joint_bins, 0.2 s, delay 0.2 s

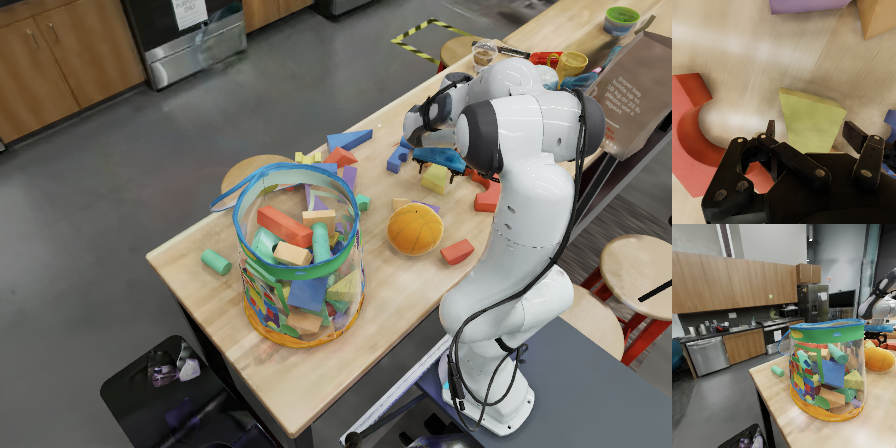R joints -26 9 -15 -132 4 142 25, 398 -346 18, 0 0 -100, 93 36 0, 84. Camera -93 536 1031, 44 -43 -79, -70 -72 0

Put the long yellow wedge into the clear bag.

128 129 128 128 129 128 128 134
